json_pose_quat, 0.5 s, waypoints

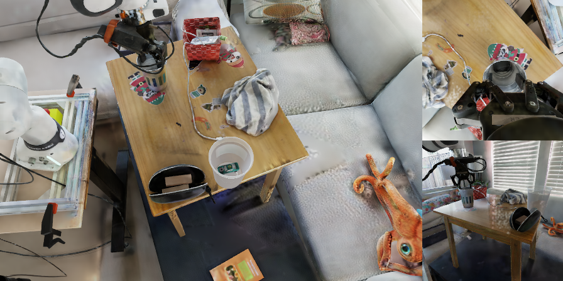R 402 130 112, 6 -7 -100, -83 54 -9, 60. Camera 539 -530 838, 3 45 -89, 100 -8 0
{"arm": {"position": [0.402, 0.130, 0.112], "rotation": [0.009, -0.475, 0.879, -0.044], "gripper": 0.060}}

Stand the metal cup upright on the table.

{"arm": {"position": [0.400, 0.130, 0.109], "rotation": [0.007, -0.475, 0.879, -0.040], "gripper": 0.032}}
